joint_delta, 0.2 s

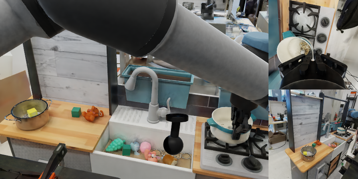R joints -230 -25 56 -121 -90 30, 638 -540 94, 1 0 -100, -98 -18 -1, 5. Camera -14 -412 583, 83 24 -50, 28 -96 0

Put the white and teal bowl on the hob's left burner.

R499504500500500499495
